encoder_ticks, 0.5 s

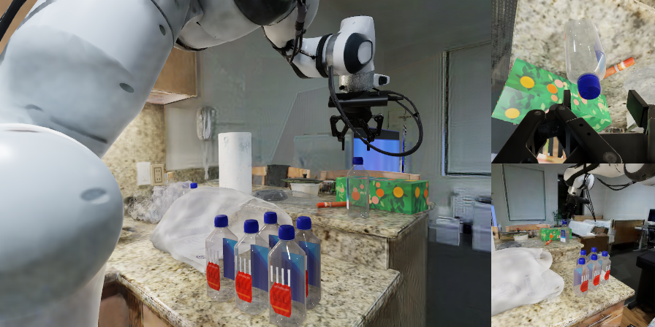R joints -8 27 3 -71 8 119 -19, 784 -57 211, 35 9 -93, -20 98 2, 61. Camera -57 -275 209, 80 60 -5, 60 -80 -2
1953,2361,2079,1237,2133,3400,1827,61

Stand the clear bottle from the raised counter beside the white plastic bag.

1963,2381,2067,1269,2118,3383,1852,62
